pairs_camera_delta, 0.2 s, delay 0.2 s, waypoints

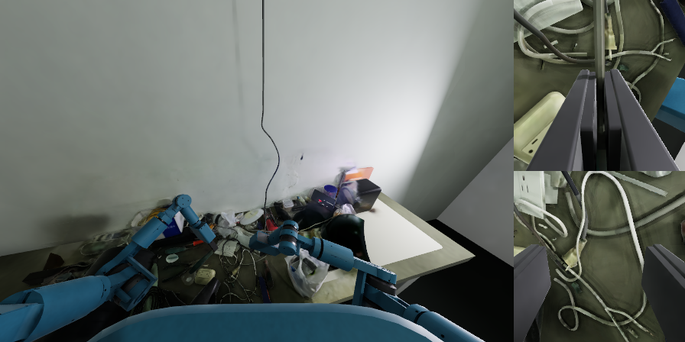R -1 402 716, -42 66 62, 90 40 18, 48. L -216 393 735, 49 84 22, 64 -18 -74, 3. Base. Camera 867, -3 -85 -53

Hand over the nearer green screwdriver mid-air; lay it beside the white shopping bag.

R: position x=-29 y=-23 z=-16 rotation rx=+3.7 ry=-0.5 rz=+21.7 grip=+11 | L: position x=+76 y=+3 z=-28 rotation rx=-10.4 ry=-5.5 rz=-16.1 grip=-3
